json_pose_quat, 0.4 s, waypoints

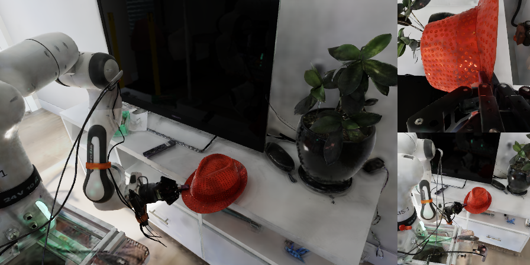R 378 -222 9, 48 -87 10, 5 -9 -100, 5. Camera -173 -640 685, 72 44 -54, 48 -88 -8
{"arm": {"position": [0.378, -0.222, 0.009], "rotation": [0.183, -0.167, 0.650, -0.718], "gripper": 0.005}}

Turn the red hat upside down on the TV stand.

{"arm": {"position": [0.397, -0.258, 0.129], "rotation": [0.163, -0.244, 0.645, -0.706], "gripper": 0.000}}
